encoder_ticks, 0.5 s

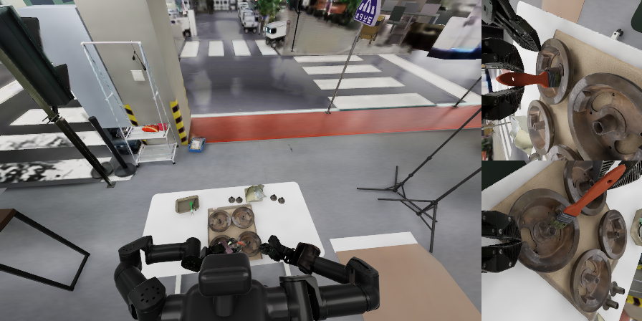R joints -16 -81 61 -123 -51 11 -2, 336 -193 52, 46 55 -70, 77 -64 0, 0. L joints -62 47 -92 -133 -100 -34 -41, 335 -53 138, 45 -58 -68, 81 59 3, 22. Camera -67 -39 1278, 69 -4 -73, -5 -100 0
1865,1126,2738,646,1469,2171,2029,0,1342,2588,1003,530,910,1665,1581,22

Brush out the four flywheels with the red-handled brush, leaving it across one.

1866,1125,2739,647,1469,2175,2030,0,1365,2541,992,502,948,1652,1481,0
